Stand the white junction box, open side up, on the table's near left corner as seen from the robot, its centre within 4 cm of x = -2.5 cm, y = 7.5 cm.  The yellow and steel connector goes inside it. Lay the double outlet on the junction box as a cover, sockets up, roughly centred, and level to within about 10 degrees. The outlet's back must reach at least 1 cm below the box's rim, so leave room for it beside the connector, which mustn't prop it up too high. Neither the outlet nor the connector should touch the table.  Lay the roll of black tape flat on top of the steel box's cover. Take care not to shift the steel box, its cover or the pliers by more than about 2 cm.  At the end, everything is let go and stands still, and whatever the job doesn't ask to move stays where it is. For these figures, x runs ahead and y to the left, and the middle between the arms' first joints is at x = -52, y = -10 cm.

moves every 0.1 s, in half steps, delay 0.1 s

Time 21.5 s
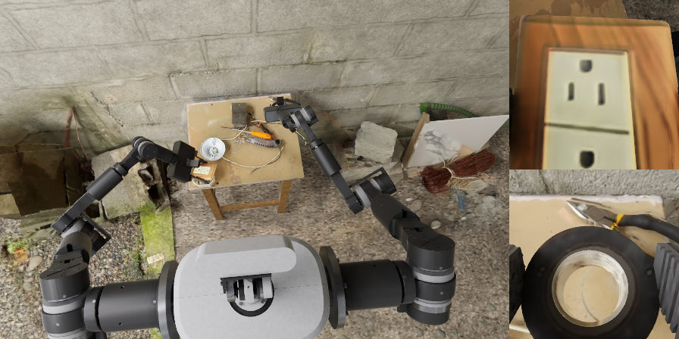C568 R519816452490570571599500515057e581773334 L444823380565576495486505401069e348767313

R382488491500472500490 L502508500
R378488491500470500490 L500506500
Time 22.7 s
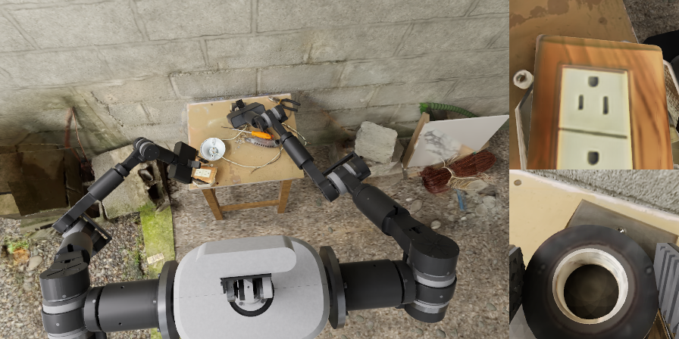C568 R478820451467569564589500546066e559758340 L445823379564576494486505401080e349768313

R500502500500500500512 L500478502
Re509492509 L500478502
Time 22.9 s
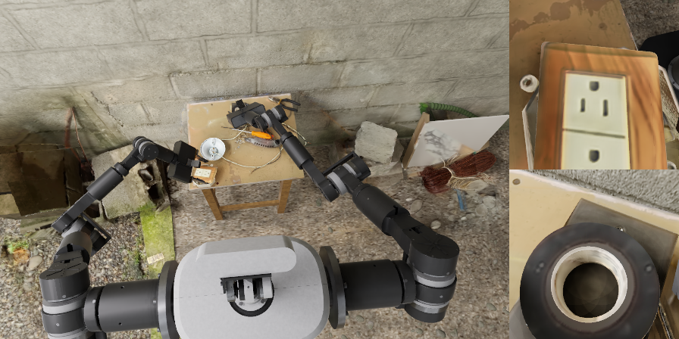C568 R478821451467570564589500546078e559757341 L445821379564577494486505401080e348767314

R506476491e525506506 L498478502
R512450486 L496478501e498500498
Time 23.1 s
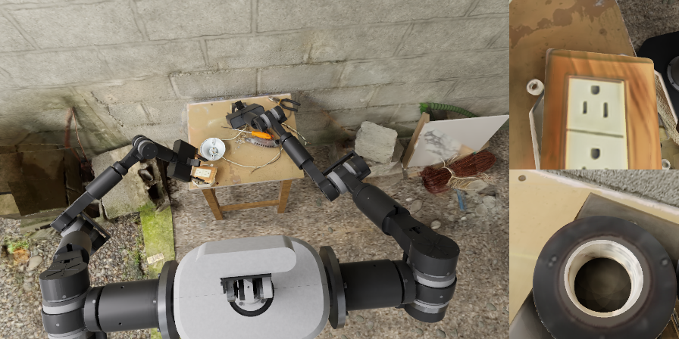C568 R477820450466570563589501546078e560758341 L445820379564577494486505401080e348766314

R538440467 L490472500e494498497
R558436451 L489462502
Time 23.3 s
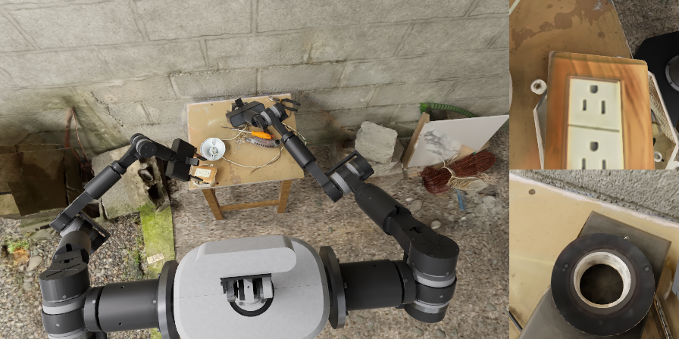C568 R478813448466569564589500546078e564760340 L444817379564577494485505401080e348766314

R576440443 L479454503
R580442442 L469450505
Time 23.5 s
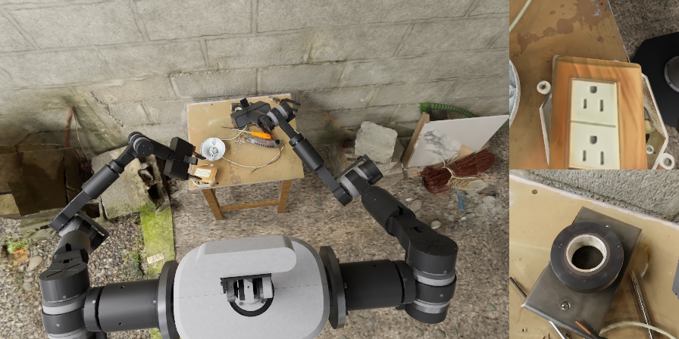C568 R485806443466569564589501546078e573766339 L443813379564577494485504401080e346765314

R562462455 L465448505
R541476470 L467448505
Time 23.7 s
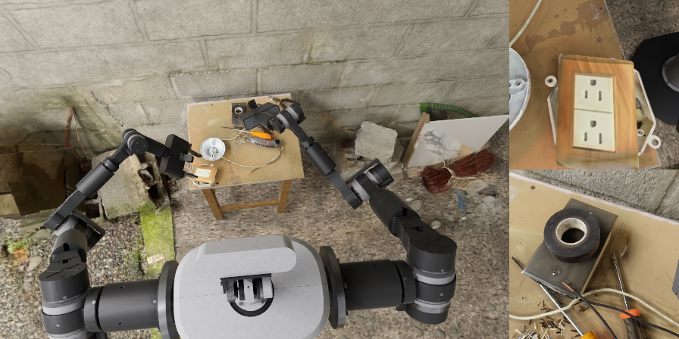C568 R492799437466569564589500546078e581770337 L440808379564577494485504401080e344762314

R519490483 L467450505
R505500495 L468452507
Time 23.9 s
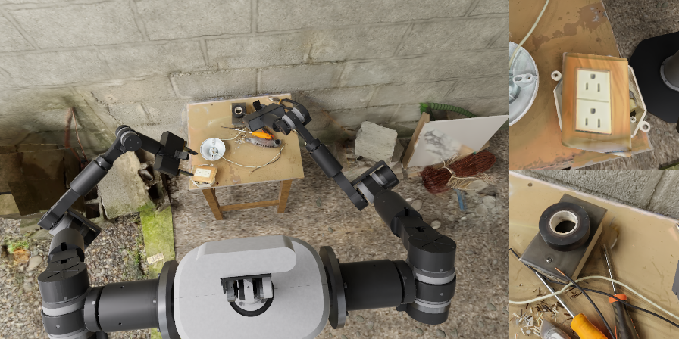C568 R496797435467569564589500546078e585771337 L436803380564577494485504401080e341760315

R499504496 L477464506
R497504495 L483474503
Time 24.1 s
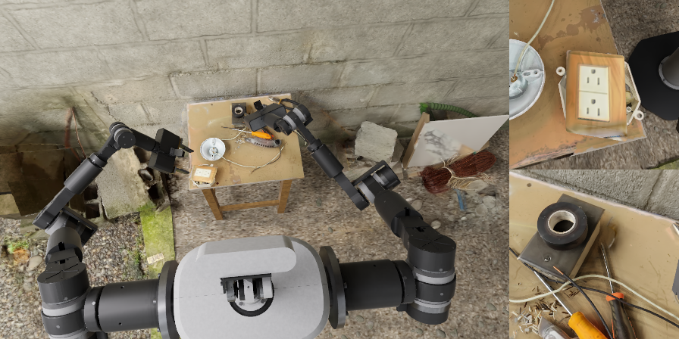C568 R496797435467569564589500546078e586771337 L433798380564577494485505401080e339757315

R496504497 L492486501
R497504495 L496496501
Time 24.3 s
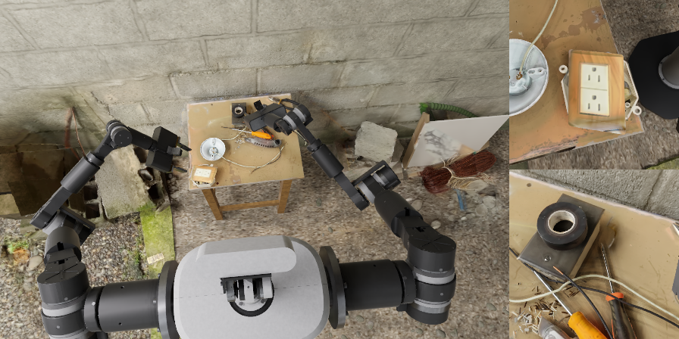C568 R496797435467569564589500546078e586771337 L432796380564577494485505401080e338756315

hold
hold
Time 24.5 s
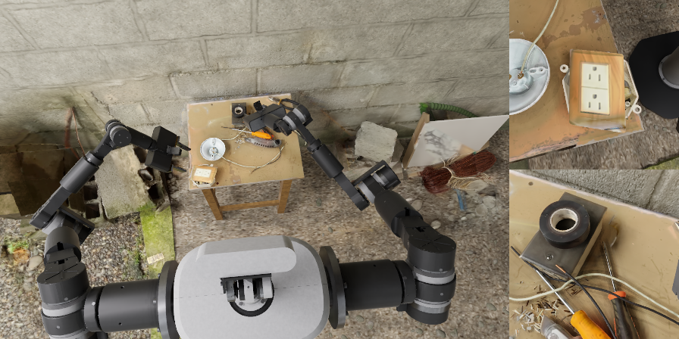C568 R496797434466569564589500546078e586771337 L432796380564577494486505401080e338756315

hold
hold
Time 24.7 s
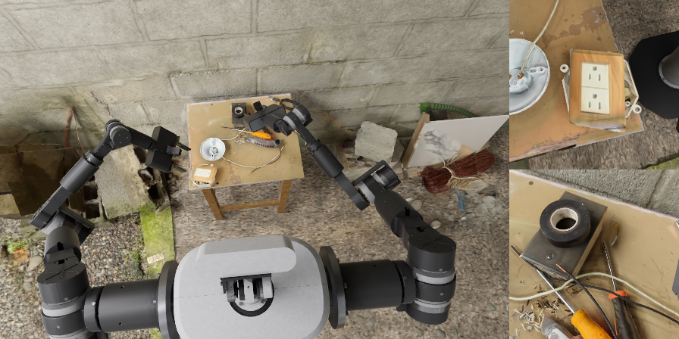C568 R496798434466569564589500546078e586771337 L432796380564577494486505401080e338756315

hold
hold
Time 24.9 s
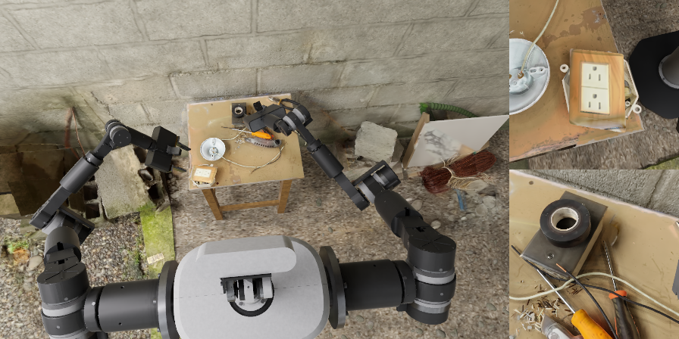C568 R496798434466569564589500546078e586771337 L432796380564577494486505401080e338756315

hold
hold
